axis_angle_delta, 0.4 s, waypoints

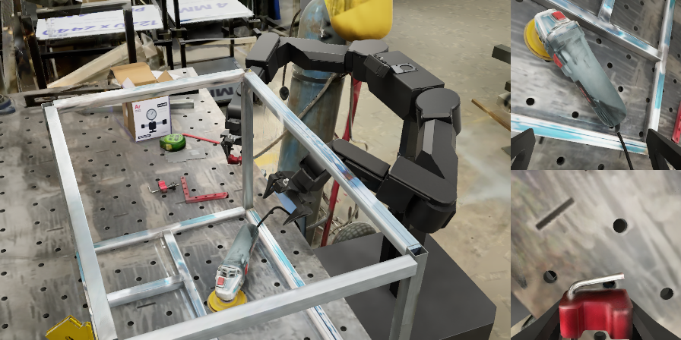R 487 -188 65, 15 20 -97, 81 -58 1, 47. L 529 293 217, 60 -15 -78, 28 -88 39, 89. Camera 996 1425 1175, -28 -78 -56, -94 34 0

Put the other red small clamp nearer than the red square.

right position: -0.4 7.1 -0.2; rotation: 0.09 -0.01 -1.00 6.2; gripper: 0.4
left position: 0.0 0.0 0.0; gripper: 9.0
